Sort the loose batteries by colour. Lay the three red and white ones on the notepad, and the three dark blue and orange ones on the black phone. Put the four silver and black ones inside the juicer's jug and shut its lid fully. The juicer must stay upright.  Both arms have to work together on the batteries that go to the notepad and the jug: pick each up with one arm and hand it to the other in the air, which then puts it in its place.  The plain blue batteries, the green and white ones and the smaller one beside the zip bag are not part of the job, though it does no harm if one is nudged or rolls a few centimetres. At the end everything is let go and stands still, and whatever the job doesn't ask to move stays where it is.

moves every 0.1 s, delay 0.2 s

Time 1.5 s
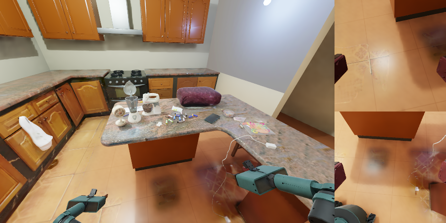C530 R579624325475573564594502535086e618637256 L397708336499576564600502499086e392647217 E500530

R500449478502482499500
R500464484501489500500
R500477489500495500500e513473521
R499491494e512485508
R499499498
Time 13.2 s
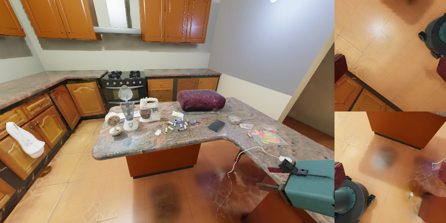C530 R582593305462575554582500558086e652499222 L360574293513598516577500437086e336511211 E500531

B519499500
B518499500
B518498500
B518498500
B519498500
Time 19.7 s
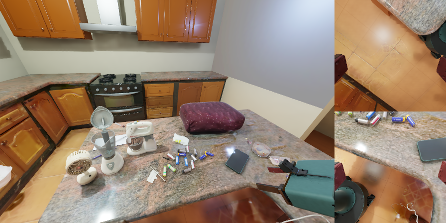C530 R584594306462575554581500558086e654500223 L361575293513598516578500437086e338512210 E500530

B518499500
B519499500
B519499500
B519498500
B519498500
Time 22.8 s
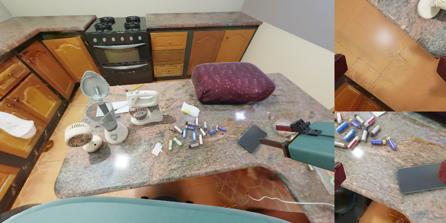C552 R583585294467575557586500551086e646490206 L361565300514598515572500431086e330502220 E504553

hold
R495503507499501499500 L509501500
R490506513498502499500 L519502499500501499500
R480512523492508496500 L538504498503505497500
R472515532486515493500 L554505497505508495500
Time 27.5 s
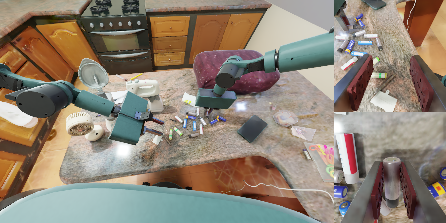C557 R551624334500600501599500485014e597512294 L495593295582557493491500400034e376510300 E505557

R471471476500533500490
R467481471500534500490
R465485470501534500490
R464487468500534500490
R465487469500534500490
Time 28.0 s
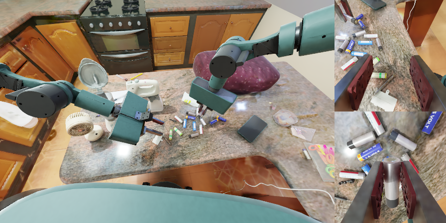C557 R537607321499600501574501433013e587498283 L495593295582557493491500400034e376510300 E505557

R464488469500534500490
R464488469500534499490
R466488469500532499490
R466488470501530500490
R474491478500518500490e488498489
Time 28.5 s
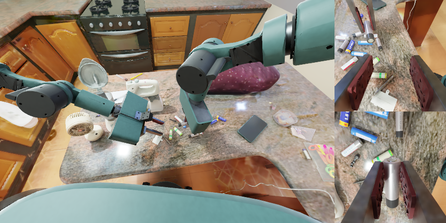C557 R519602305500600500522500402013e569490270 L494593295582557493491500400034e376510300 E505557

R482494484500506500490e498501501
R491497492
hold
hold
hold
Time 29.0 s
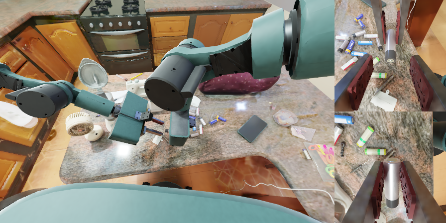C557 R507597295499600501492501400013e561488263 L494593295582557493491500400034e376510301 E505557

hold
L504504500
L509508500
L513512499
Re505502507 L516514499
Re506503508 L512511499
L508507498
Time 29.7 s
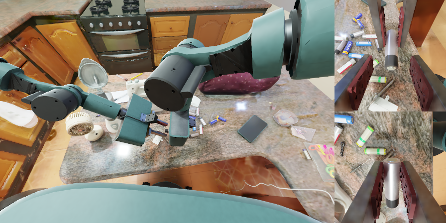C557 R507597295500600501492501400014e562488263 L499596295582557493491500400034e382511303 E505557

L504503499500500500474
L502502500500500500474
L501501500500500500488
L500500500500500500494
L500500500500500500494
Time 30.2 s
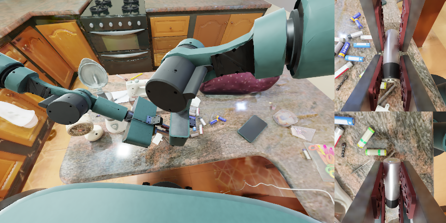C557 R507597295500600501492501400013e562489265 L502599295582557493492500400014e387511304 E505557

L500500500500500500494
R501500500500500500515
R501500500500500500515
R508500503500501500507 L493495500
R516500505 L486490501
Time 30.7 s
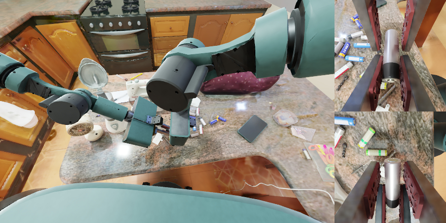C557 R507597295500600501492501400024e563489265 L502599295582557493492500400014e386511304 E505557

R522502520 L474480506500502502490
R526504535500502500500 L463472509501505505490
R525507543500505500492 L461472513503512512490
R513505525499503500492 L476482510502511510490e476519498
R513505527499503500500e510513518 L473482510502514514490e494512503
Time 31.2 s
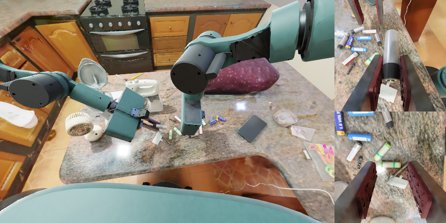C557 R517598305500600501490501400025e569490270 L489590297576564488484500401014e371513300 E505557

R519510541500505500500 L460477515507522521490
R523515548500505500500 L457474517509524521490
R515528532500504500500 L455478518511524521490
R509542516499503500500 L452481517513525521490
R504534505 L452483519515524519490
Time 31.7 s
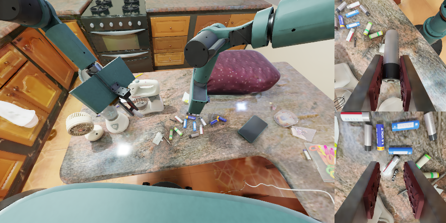C557 R525602324500600501484501401020e575498281 L471580304548584475454500411014e369514299 E505557

R500523500 L452485520517523517490
R500511500 L454488521517521514490
R500503499 L455489520516520512490
L467492515510512507490
L479495510504504502490
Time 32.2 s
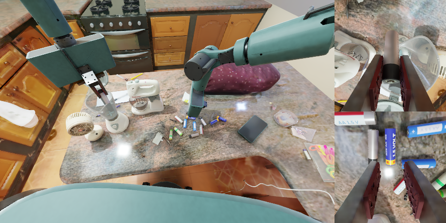C557 R528616328499600500481500402020e574506287 L443570317505600493417501444014e373505295 E505557

L490498505
L498500501
hold
hold
R501511500 L499510502
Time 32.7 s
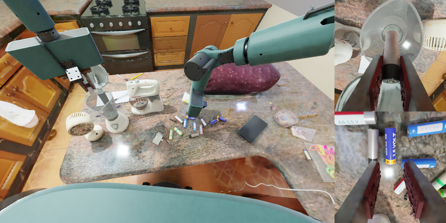C557 R527616329499600500480500402020e574507287 L435568320501600499413501451014e369505293 E505557

R502522500 L498521504
R502524500 L499538503
R501522500501500500500 L499552502
R500515500 L499547501
R500509499 L500539500e501510507
R500507500 L500527500e502504504
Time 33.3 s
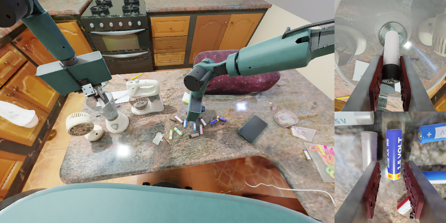C557 R528625329499600501480501402020e572511289 L435583322501600500413501451014e367511296 E505557

R500507500 L500516500
R500505500 L500508500500499501514
R500502500 L499502500500499501510
R500500500500500500487
R500500500500500500487
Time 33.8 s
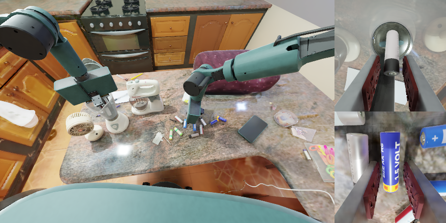C557 R528629328499600501481501402020e571512290 L435596322500600500413500451023e367514298 E505557

R500491500500500500494 L500491500
R500483500500500500494 L500482500
R509469499500502500494 L501465500
R519458498500505500490 L501450500
R537469497500510500490 L511450494497496498500
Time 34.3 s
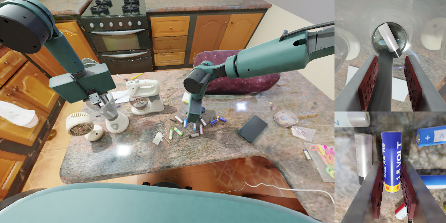C557 R529625328500600501480501402014e573509289 L434591321500600499413499450024e367512297 E505557

R551485496500514500490 L521454489493492495500
R557494495500515500490 L534482483487484490500
R558500494500515500490 L545509477482477486500e506503506
R558502494500515500490 L546517476482476483509e495511507
R558501494500515500490 L546516477484475481509
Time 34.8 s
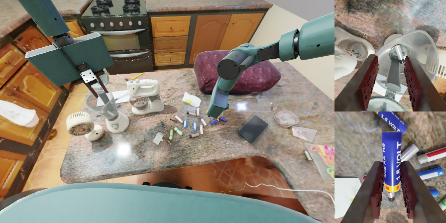C557 R552614326500600501459501409014e589497282 L447572316513598486424501435024e371505294 E505557

R558501495500515500490 L546516477485475479500
R558502495500515500490 L546516478487475478500
R559502494500515500490 L545516479490475477500
R558502494500515500490 L545517478492475476500e482519500
R555502494500514500490 L546518484496480479500e505502505
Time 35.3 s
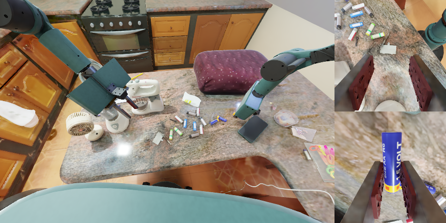C557 R584615323501600501436501424014e606492276 L473581303558578478464500407033e365513296 E505557

R552502494500512500490 L545520489498484483500
R537501496500507500490 L532518493499492492500
R524501497 L519514497
R511500499 L510507499
R502500500 L502502499
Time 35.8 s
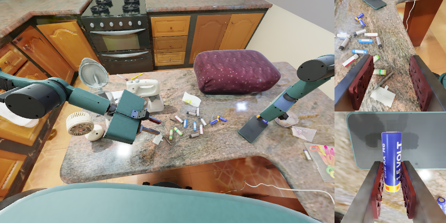C557 R610616320501600501421501438013e621492271 L493591296582557493492499400033e372511299 E505557

hold
Re505501499
Re505501499
hold
hold
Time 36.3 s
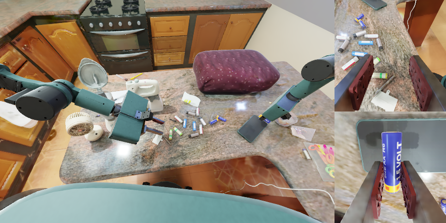C557 R612615321501600502421502438013e623492270 L495592296581558493492499400033e376510300 E505557

hold
hold
R501509500
R502519500500501501490
R501522500
R501523500
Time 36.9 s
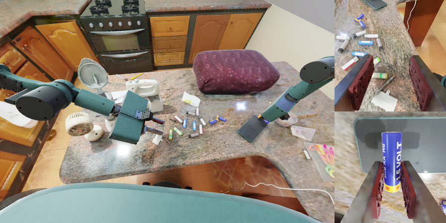C557 R611618321500600502421501438013e623493271 L495592296581558493492499400033e376510300 E505557

R500517500
R500510499
R500505500500500500514
R500502500500500500512
R500501500500500500505
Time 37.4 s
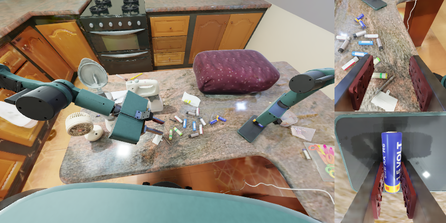C557 R612626321500600501421501439013e623498276 L495592296581558493492499400033e376510300 E505557

hold
R500492500
R500483500
R498467501500498500500
R495453502500496500500
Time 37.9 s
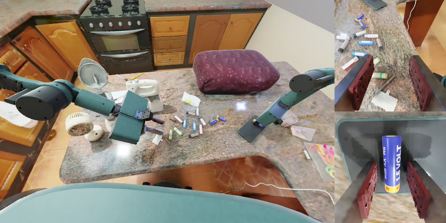C557 R612625320500600501421501439025e623497275 L495592296581558493492499400033e376510300 E505557

R476458505500492501500
R459467507500488501500
R449482508500487500500
R444494510500488500500
R441498510500488500500
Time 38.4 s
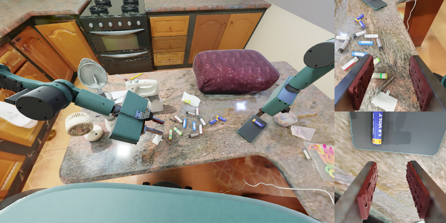C557 R600606322499600501431500428025e619489269 L495592296581558493492499400033e376510300 E505557

R442498509500488500500
R442497510500487500500
R442497510500487500500
R442498509500488500500
R441498509500487500500
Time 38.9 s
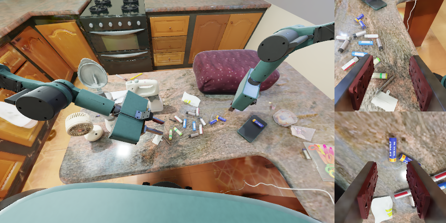C557 R568604328499600501449500414025e601491277 L495592296581558493492499400033e376510300 E505557

R442499509500487500500
R443501509500488500500
R459519507500493500500
R475538503500496500500
R488534501
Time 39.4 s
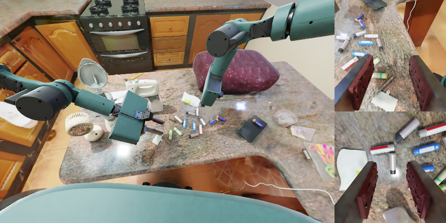C557 R538604333499600501469500405025e583499284 L495592296581558493492499400033e375510300 E505557

R497523500
R500511500
R500503500
hold
hold
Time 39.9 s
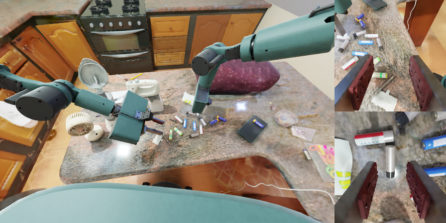C557 R534616333499600500472500404025e577507288 L495592296581558493492499400033e375510300 E505557

R501511500500502499500
R502521501500504499500
R502522500
R501520500
R500515500
R500510499
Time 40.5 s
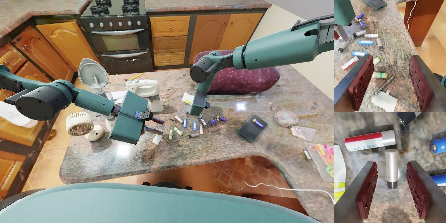C557 R534624334500600500468500405025e576511290 L495592296581558493492499400033e375510300 E505557

R500508499
R500507500
R500504500500500500492
R500502500500500500492
R500501500500500500486
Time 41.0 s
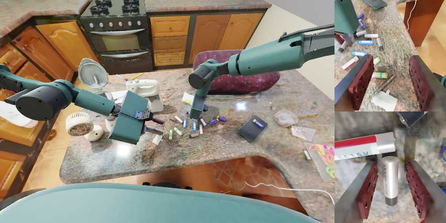C557 R534629333500600500468500405025e575514292 L495592296581558493492499400033e375510300 E505557

R500499500500500500488
R500489500500500500494
R499480500500500500494
R494464492500498500494
R489452484500495500490
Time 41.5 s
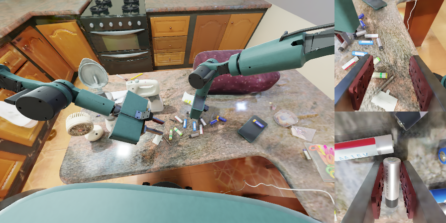C557 R534627333501600500469500405013e575512290 L495592296581558493492499400033e375510300 E505557

R479458471501493500490
R472469459500492500490
R468475454500492500490
R466478452500492500490
R467481452500492500490
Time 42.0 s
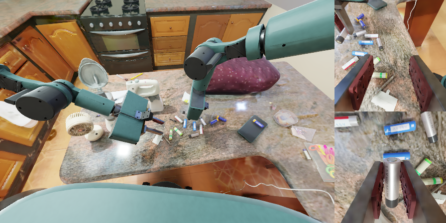C557 R524607319500600501479501402013e573498280 L495592296581558493492499400033e375510300 E505557

R469482455500492500490
R477486467500495500490
R485491478
R493496489
R498499498
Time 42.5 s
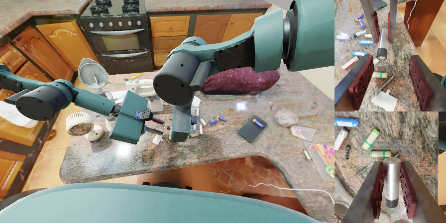C557 R508598297500600501490501400013e565490268 L495592296581558493492499400033e376510300 E505557

hold
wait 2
L509507500
L517514500
L516514499
L514512499
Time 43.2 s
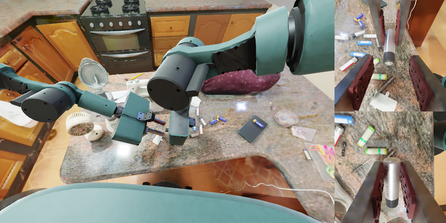C557 R507597295499600500491500400013e564489267 L497594295582557493492499400033e379510301 E505557

L508507499500500500475
L502502499500500500475
L500500500500500500489
L500500500500500500494
L500500500500500500494
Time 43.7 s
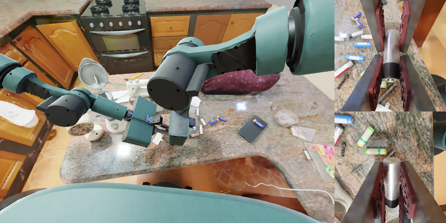C557 R507597295499600500491500400013e564489267 L502598295582557493492499400014e387510304 E505557

L500500500500500500494
R501500500500499500515
R501500500500499500515
R510499502500500500508 L493495500
R520499504 L487489501
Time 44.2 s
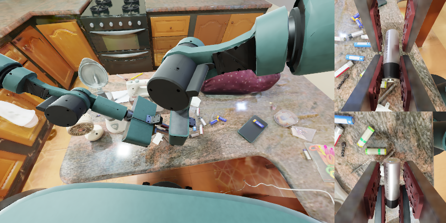C557 R507597295500600500491500400020e564489267 L502598295582557493492499400014e387510304 E505557

R526501513500488500500 L474479506500502502490
R529502520500476500500 L463472509501505505490
R525503519500469500500 L462473513503512511490
R512502510500481500500 L476483510502511510490
R510502509500481501500 L474483510502514514490
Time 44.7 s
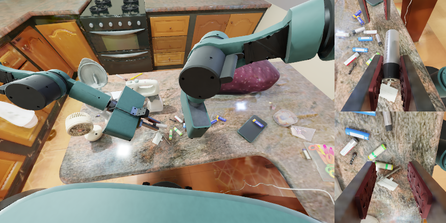C557 R519597301500600501516501401027e574489271 L489589298576564488484500401014e369514300 E505557

R515503515500467501500 L460478513506522521490
R518504518500465500500 L457474516509523521490
R518504518500465500500 L454479517511524521490
R518503518500464500500 L453482517513524521490
R518503518500464500500 L453483520516524519490
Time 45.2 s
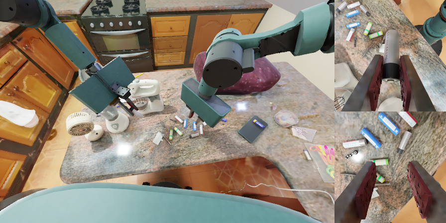C557 R527599309500600501566501425027e585494280 L469578305544586474450500414014e369515300 E505557

R518504517500465500500e518511510 L452484521517524518490
R518504517500465500500e516510508 L454487520517521515490
R518504518500464500500 L456489519517520512490
R517507517499465500500 L467493514510512507490
R517510516499465500500 L479495509503504502490
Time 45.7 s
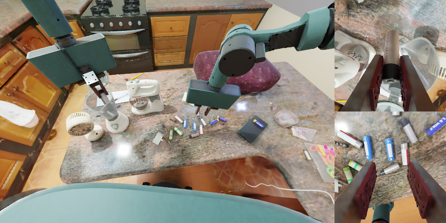C557 R537601318499600501599501487027e596501287 L444570316505600493417501444014e373506296 E505557

R513523512500470500500e506511507 L490498505
R510534509500476500500e499511507 L498499502
R506531505500488500500 Le501496497
R501525501
R500513500
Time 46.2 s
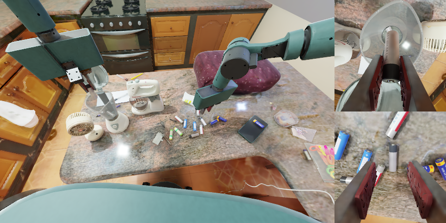C557 R544611326499600501592500540027e601509292 L436568320501600499413500451014e369506293 E505557

R500503499
hold
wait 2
R501511500 L501510501
R502522500500501500500 L502520503
R501523499 L502535502
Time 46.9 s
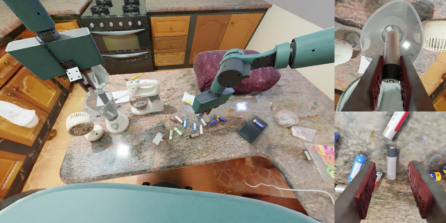C557 R544617326499600501592500540027e601513294 L436569320501600499413501451014e369505293 E505557

R500521499 L502548501
R500514500 L501543501
R500509500 L500534500e500507505
R500508500 L499523499e501503503
R500507500 L499514500
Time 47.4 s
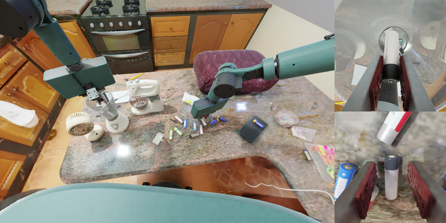C557 R544627326500600500592500540027e599517296 L437588321501600499413500451014e368512297 E505557

R500504500500500500490 L500507500500499500514
R500502500500500500490 L500503500500499501510
R500501499500500500485
R500499499500500500488
R500488500500500500494 L500491500
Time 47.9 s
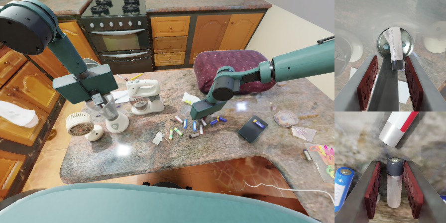C557 R544629325499600500592501540019e599518297 L437593321500600499413500450025e368513298 E505557

R500478500500500500494 L500482500
R495469496500513500494 L500465500
R491462492500527500490 L500451500
R486467489501533500490 L515456493497496497500
R482475486501536500490 L529467485493492495500
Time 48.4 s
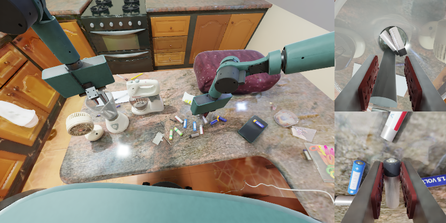C557 R544621325500600500595500531014e599514295 L436586320500600499413499450024e369509296 E505557

R480480483500536500490 L537490480487484491500e514491500
R477485480500537500490 L542509477483477486500e504504506
R476488480500537500490 L542516478482475483509
R476489480500536500490 L543516478483475481509
R476489479500536500490 L543517478486476479500
